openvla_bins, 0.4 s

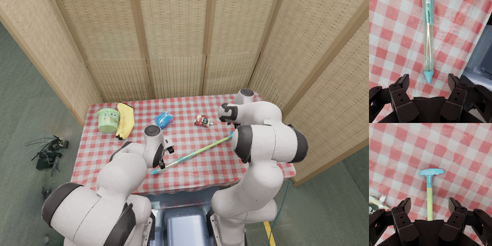R 309 33 1233, -2 57 82, 45 74 -51, 68. L -144 219 1094, -2 57 82, 45 74 -50, 68. Camera 1164, 2 -57 -82

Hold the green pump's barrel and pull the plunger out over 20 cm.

done
